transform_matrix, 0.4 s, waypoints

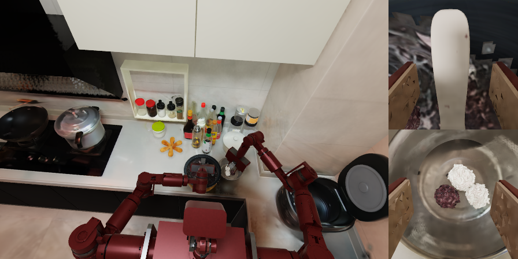R 528 -199 125, -3 12 -99, 69 72 6, 47. L 544 -11 101, 63 -4 -78, -3 -100 2, 43. Camera -95 33 1224, 64 2 -77, 7 -100 3
right matrix: -0.721 0.692 -0.034 0.528 0.685 0.719 0.118 -0.199 0.106 0.062 -0.992 0.125; gripper: 0.047
left matrix: 0.779 -0.033 0.626 0.544 -0.014 -0.999 -0.036 -0.011 0.627 0.019 -0.779 0.101; gripper: 0.043

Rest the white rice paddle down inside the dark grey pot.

right matrix: -0.721 0.692 -0.034 0.528 0.685 0.719 0.118 -0.199 0.106 0.061 -0.992 0.125
left matrix: 0.780 -0.028 0.625 0.528 -0.010 -0.999 -0.033 -0.011 0.626 0.020 -0.780 0.128; gripper: 0.042
